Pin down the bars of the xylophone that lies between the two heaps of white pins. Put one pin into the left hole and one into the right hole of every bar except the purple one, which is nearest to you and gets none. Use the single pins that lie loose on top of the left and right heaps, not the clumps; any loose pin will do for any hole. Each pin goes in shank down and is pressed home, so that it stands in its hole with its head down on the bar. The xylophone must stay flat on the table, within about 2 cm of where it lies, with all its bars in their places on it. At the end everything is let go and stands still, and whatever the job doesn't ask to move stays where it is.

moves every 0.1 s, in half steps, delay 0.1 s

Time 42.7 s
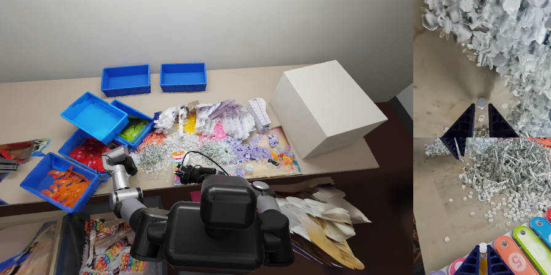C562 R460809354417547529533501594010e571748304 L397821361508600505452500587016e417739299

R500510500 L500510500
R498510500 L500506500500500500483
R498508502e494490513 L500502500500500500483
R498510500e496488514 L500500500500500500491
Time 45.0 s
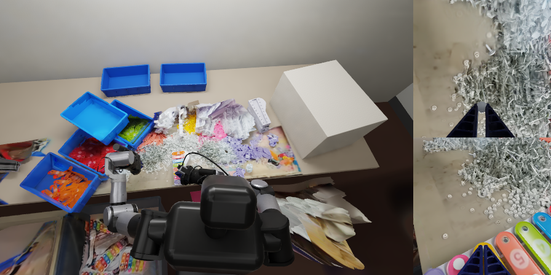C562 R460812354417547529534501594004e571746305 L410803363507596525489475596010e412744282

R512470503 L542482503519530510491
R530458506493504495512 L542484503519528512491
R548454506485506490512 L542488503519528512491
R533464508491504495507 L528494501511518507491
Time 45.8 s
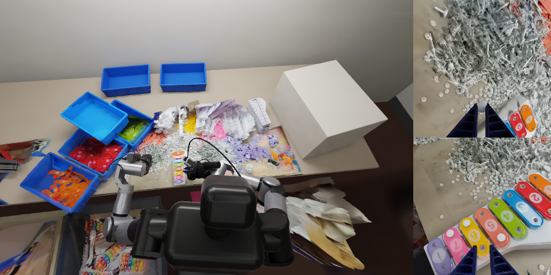C562 R475801356425561526541511590015e583741308 L425798365505589545528455585010e413748270

R561486511482512484500 L536494502514522514491
R549484514488510486500 L534496502513518510491
R549486514487510488500 L530498502511516509491
R563490512484512486500 L534496502512518514491
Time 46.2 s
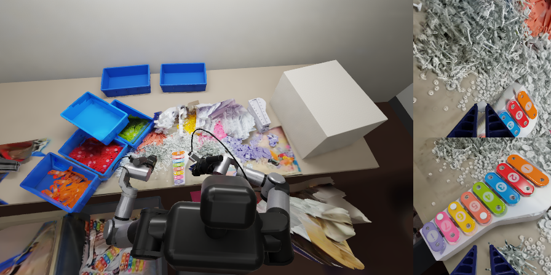C562 R485799358434571523549518585015e587736311 L431797366505585553543451576010e414749267

R560490517488512486500 L534496502513518512491
R557492513488512486500 L534498502513518512491
R565494514486514484500 L534500502512518514491
R565494516488514484500 L536500500510516513491
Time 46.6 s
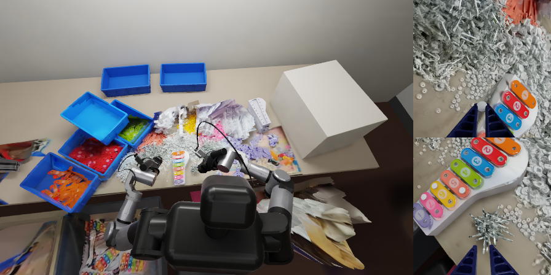C562 R498797360444580520559522578015e590731314 L438797366504580560557449564010e415750264

R565498516488514484500e510490501 L532498500510516513491
R571500517486516484500e510492501 L536498502512518514491
R567500516488516486500 L532500502512516514491
R569502516490516485500 L534502500512516516491
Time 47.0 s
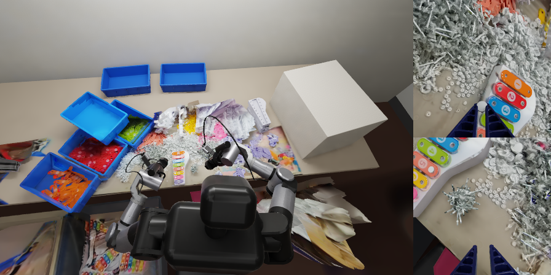C562 R512797362455588516569522569015e593728315 L444796367503575566570451552010e417751262

R573504515488518482500 L534504502512516516491
R569504516488516482500 L534504500510516513491
R567506516490516483500 L532504500512514516491
R571510517490518483500 L534504502514516518491
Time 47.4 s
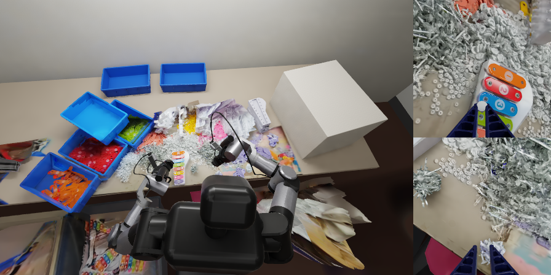C562 R526798365468594512579519559015e594724316 L450797368502568573581456539010e419753259

R565512514490516483500 L532504500510514515491
R563512514490518481500 L528506501510512517491
R567516512490520479500 L532508502514516520491
R555514511492516483500 L526510499510512515491
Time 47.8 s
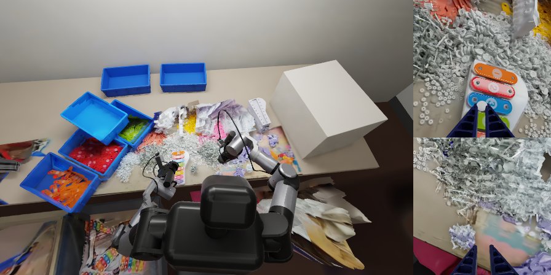C562 R539800367482598508588512547015e593722318 L456797369501561579590465526010e423755257

R555518511492518483500 L527512497510512519491e526514485
R563524512493522477500e473506507 L532510502515516524491
R545518509496514483500 L522512499508510513491
R532518506495512489500 L520514498508508517491
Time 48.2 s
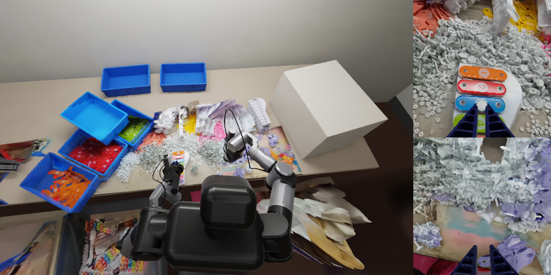C562 R550804369496600504594502535015e589721320 L462799369501554584596477514010e427757255

R541524507495514487500 L526512503515512526491
R532516506497510490500 L525516497508510515491
R524516505499506492500 L518520498505506513491
R524520505499506492500 L522518503508508517491
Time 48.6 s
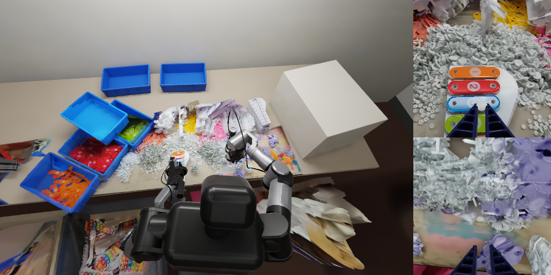C562 R556808370503600501596497528015e586722320 L466801370499547588599490506010e432759253

R520516502499504494500 L520516498507506511491
R514514504 L512516499503502506491
R512516503500502498500 L510518499501502506491
R512516501 L508514501502502504491
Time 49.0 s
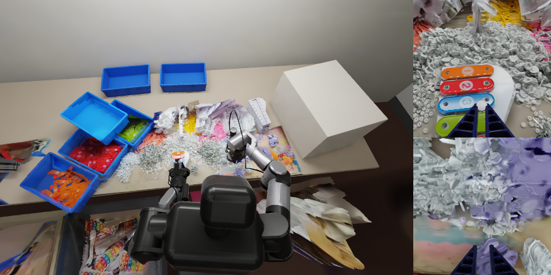C562 R559811371506600500597494525015e584723321 L470805370499543590600498502010e436760252

R508514499 L506510501
R508514499 L504510500
R506514499 L504510500502500500491
R506514499 L502510500
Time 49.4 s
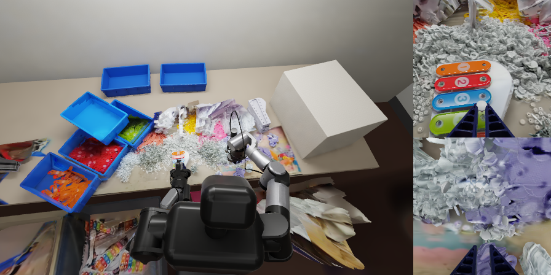C562 R560813371506600500597494525015e583724320 L471807370499542591600500501010e438761252

R504514500 L500512500e491498511
R506510499 L498508500e486498512
R504504498
R504502500
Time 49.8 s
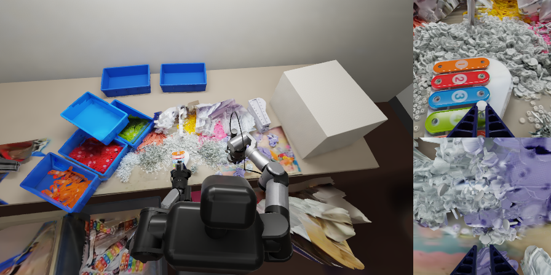C562 R560815371506600500597494525015e582724320 L471809370499542591600499501010e437761253

R504502500
R504502500
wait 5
R500504500 L500504498
R500508498 L498508496
